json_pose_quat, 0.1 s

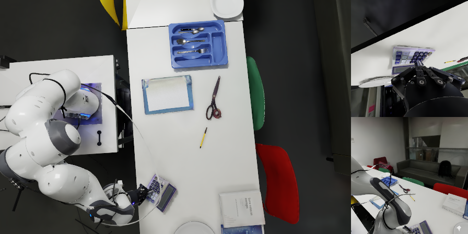R 356 -530 57, 66 1 -75, 24 94 23, 0. Camera 511 -181 1136, 1 6 -100, 100 -5 1
{"arm": {"position": [0.356, -0.530, 0.057], "rotation": [0.349, 0.155, 0.922, 0.065], "gripper": 0.000}}

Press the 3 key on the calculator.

{"arm": {"position": [0.366, -0.532, 0.039], "rotation": [0.344, 0.154, 0.923, 0.081]}}
